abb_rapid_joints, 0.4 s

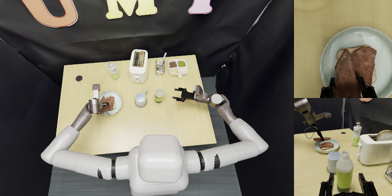R joints 41 78 -62 -99 67 -13 46, 426 -179 217, 34 92 -20, 94 -34 0, 53. L joints -69 74 83 -107 -127 43 51, 442 350 76, 37 1 -93, 3 -100 0, 51. Camera 29 38 1234, 35 -2 -94, -8 -100 -1
T_ROB_R: MoveAbsJ [41.5,78.4,-62.2,-98.8,66.7,-12.7,46.4], vmax, fine, tool0;
T_ROB_R: g_MoveTo 53.3;
T_ROB_L: MoveAbsJ [-69.3,73.6,83.2,-107.4,-127.2,43.2,51.4], vmax, fine, tool0;
T_ROB_L: g_MoveTo 51.1;

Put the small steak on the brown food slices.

T_ROB_R: g_MoveTo 54.4;
T_ROB_L: MoveAbsJ [-64.8,65.2,79.5,-103.2,-128.0,40.2,56.2], vmax, fine, tool0;
T_ROB_L: g_MoveTo 15.9;
